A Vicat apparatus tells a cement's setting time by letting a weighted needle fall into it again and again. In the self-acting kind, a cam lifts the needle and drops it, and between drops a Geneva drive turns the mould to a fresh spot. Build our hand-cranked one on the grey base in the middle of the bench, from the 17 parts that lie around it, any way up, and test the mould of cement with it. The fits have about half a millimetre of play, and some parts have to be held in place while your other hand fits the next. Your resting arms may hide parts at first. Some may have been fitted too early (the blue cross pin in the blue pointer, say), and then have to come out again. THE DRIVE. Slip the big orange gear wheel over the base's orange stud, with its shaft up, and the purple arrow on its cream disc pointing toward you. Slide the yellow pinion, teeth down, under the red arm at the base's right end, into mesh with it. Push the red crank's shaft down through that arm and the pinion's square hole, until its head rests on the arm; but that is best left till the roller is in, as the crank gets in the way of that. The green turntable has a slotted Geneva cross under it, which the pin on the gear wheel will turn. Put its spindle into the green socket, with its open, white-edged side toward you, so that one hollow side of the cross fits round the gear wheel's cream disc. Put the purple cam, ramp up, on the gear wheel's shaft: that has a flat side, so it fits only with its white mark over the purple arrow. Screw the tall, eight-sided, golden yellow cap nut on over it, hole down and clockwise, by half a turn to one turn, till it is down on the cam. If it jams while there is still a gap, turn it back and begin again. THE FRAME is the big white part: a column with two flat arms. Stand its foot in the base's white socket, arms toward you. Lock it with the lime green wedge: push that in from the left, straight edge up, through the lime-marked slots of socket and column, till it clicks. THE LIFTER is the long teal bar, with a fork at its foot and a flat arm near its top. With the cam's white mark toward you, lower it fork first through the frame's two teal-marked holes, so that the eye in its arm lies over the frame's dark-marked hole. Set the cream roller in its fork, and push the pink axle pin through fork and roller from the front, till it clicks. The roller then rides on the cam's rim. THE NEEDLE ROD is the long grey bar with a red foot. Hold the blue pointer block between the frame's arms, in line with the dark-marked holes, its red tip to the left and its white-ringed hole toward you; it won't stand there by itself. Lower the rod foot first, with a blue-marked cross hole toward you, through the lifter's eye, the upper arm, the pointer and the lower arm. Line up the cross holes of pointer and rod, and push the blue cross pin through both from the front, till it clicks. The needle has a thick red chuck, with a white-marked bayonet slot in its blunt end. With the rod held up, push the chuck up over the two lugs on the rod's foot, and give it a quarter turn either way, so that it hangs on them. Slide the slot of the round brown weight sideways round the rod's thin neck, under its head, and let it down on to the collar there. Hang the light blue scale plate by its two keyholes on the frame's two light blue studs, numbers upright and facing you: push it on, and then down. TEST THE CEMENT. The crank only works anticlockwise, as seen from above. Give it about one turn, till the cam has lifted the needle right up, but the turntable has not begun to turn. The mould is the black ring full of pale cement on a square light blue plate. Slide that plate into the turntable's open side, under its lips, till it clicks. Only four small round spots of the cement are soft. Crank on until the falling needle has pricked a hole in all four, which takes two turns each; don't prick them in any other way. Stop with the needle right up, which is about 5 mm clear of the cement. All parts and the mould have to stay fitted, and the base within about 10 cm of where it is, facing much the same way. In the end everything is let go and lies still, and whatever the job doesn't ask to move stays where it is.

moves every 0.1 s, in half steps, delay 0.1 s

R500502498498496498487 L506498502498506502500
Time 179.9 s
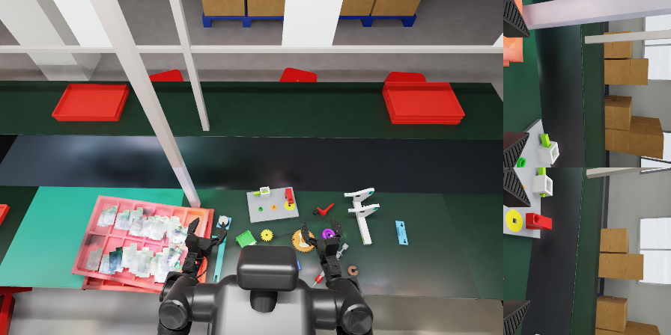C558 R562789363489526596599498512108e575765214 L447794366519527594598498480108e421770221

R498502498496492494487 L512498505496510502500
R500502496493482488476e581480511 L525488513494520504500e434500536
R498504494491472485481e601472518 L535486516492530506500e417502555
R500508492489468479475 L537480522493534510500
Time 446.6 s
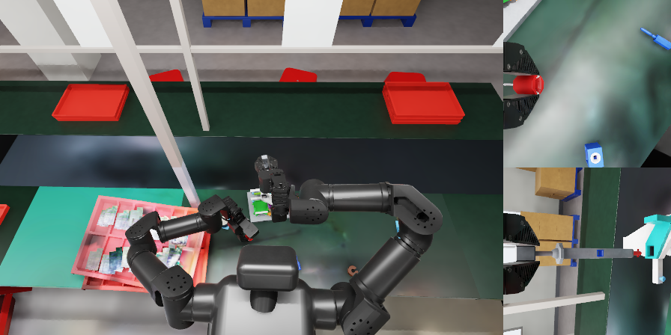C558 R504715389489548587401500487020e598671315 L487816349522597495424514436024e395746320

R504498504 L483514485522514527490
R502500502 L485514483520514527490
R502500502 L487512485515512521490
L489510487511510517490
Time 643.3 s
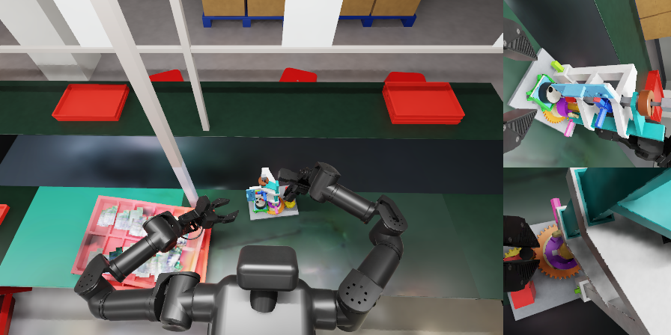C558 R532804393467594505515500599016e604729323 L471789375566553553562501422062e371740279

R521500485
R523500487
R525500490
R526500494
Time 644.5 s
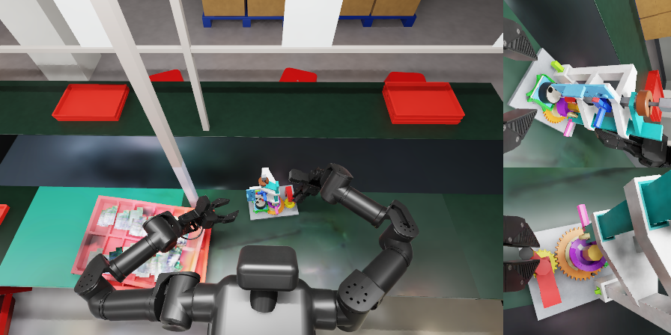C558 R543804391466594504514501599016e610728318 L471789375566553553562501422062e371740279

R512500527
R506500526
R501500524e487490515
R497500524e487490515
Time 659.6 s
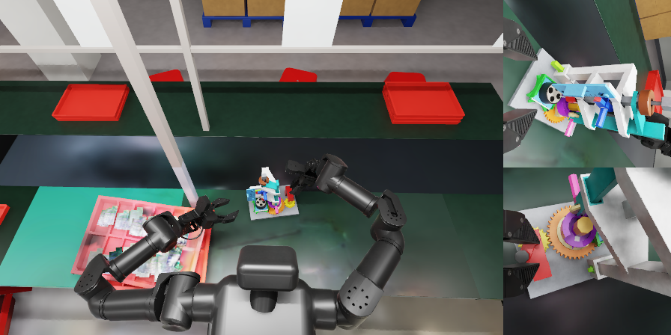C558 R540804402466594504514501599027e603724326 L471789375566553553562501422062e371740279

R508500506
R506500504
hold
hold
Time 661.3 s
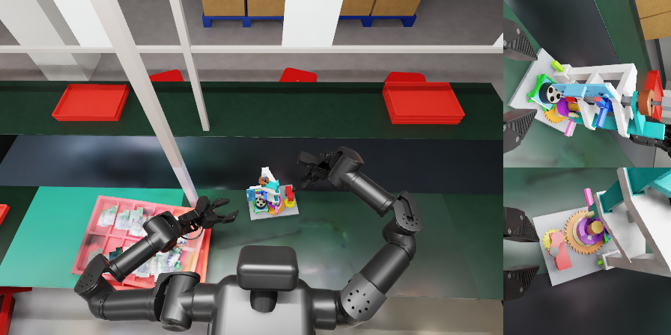C558 R551789402466594506515500599030e610716321 L471789375566553553562501422062e371740279

hold
hold
hold
hold
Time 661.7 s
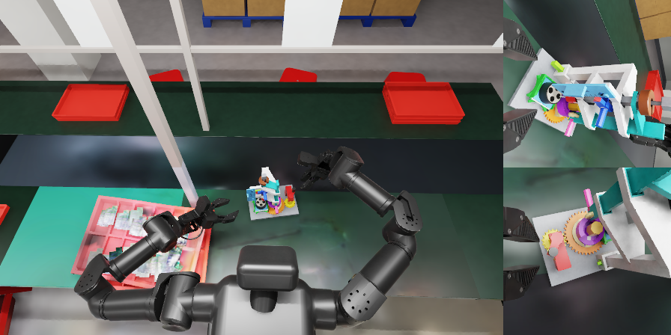C558 R551788402466594506515500599030e609716321 L471789375566553553562501422062e371740279

hold
hold
hold
hold
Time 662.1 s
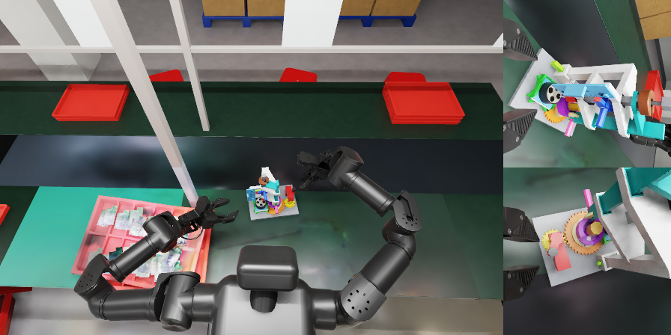C558 R551788402466594505515500599030e609716321 L471789375566553553562501422062e371740279

hold
hold
hold
hold
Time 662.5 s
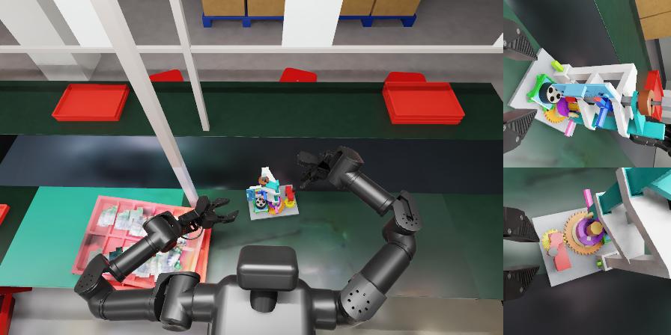C558 R551788402466594505515500599030e609716321 L471789375566553553562501422062e371740279

done
